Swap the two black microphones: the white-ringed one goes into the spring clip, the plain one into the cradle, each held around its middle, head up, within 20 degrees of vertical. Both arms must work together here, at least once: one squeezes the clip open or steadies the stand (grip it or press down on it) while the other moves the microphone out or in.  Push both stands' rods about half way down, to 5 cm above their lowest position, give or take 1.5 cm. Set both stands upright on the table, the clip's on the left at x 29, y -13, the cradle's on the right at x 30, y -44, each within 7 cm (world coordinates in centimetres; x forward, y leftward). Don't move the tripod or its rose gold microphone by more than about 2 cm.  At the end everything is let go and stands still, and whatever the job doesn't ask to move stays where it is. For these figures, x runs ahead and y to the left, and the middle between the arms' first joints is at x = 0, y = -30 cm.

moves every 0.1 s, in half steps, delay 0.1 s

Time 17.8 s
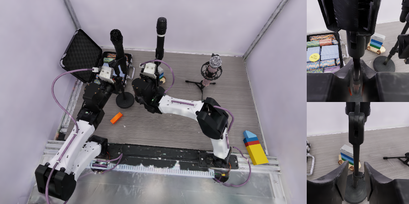C562 R508677384533505594594493467031 L463669371535508593594496465011

R506500530 L500494502
R504500528 L500494502
R504500528 L500494502
R502498524 L502494502
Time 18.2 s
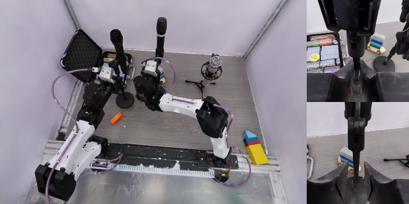C562 R509677387533505594594493467031 L463669371535508593594496465011

R501498518 L500494502
R499496512 L500494502
R499496510 L500494502
R499496510 L500494502
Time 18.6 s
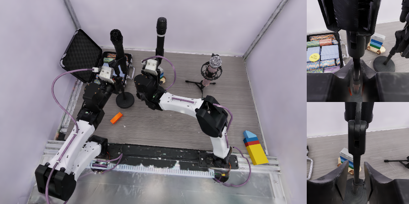C562 R509677388533505594594493467031 L463669371535508593594496465011

R499496510 L500494502
R501498508 L500494502
R500498506 L500494502
L500494502
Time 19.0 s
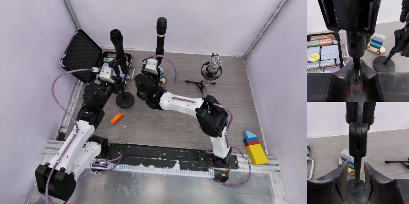C562 R509677389532505595595494469031 L463669371535508593594496465011

L500494502
L502494502
L500494502
L500494502
R504500500500500500469 L500494502
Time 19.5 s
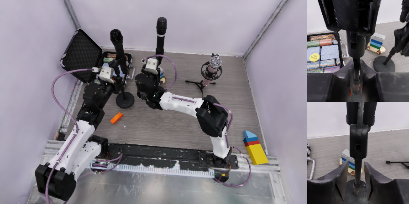C562 R509677390531505595595494469031 L463669371535508593594496465011

R506500502500500500469 L500494502
R506500502500500500481 L500494502
R504500502500500500490 L500494502
R504500502500500500490 L502492500
